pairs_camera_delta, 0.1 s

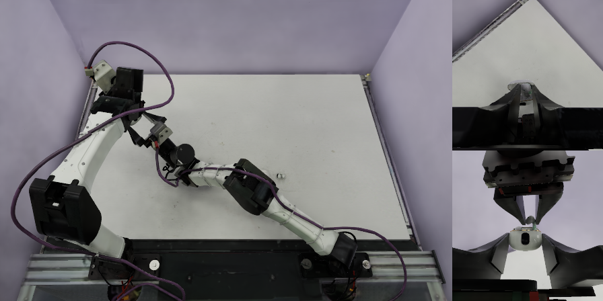R -282 -100 930, -65 -72 -26, 67 -70 25, 54. L -299 -135 911, -48 -29 83, 71 -68 17, 18. Camera 949, -1 -52 -86

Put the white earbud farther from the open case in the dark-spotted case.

R: position x=+0 y=+0 z=+0 rotation rx=-0.1 ry=-0.2 rz=-0.2 grip=-41 | L: position x=+7 y=+7 z=+6 rotation rx=-0.3 ry=+0.1 rz=+0.2 grip=-7
